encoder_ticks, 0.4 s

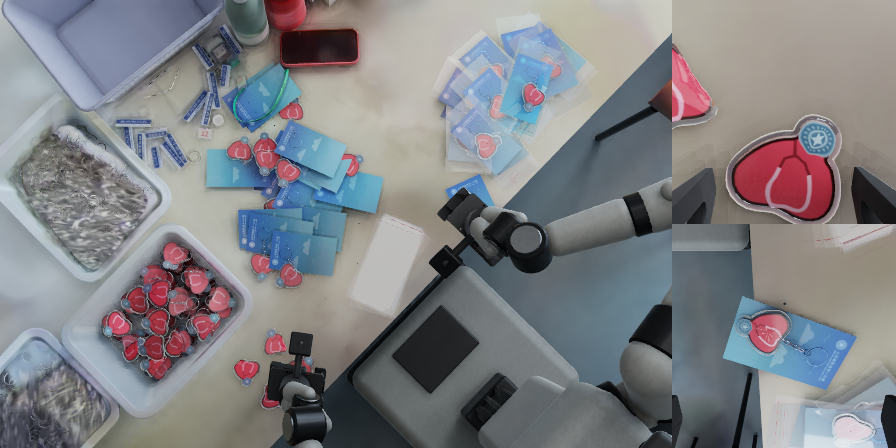R joints -55 72 -75 -140 -7 58 -58, 307 -183 178, 0 -1 -100, 100 0 0, 89. L joints -5 70 -32 -127 20 54 -26, 343 242 20, 14 -20 -97, -80 -60 1, 62. Camera 424 63 1536, 5 -6 -100, -71 -70 0
1424,2869,1194,452,1970,2710,1383,89,1989,2845,1682,608,2274,2661,1754,62

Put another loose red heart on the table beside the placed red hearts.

1424,2869,1194,452,1970,2710,1383,90,1948,2891,1764,528,2455,2769,1815,65
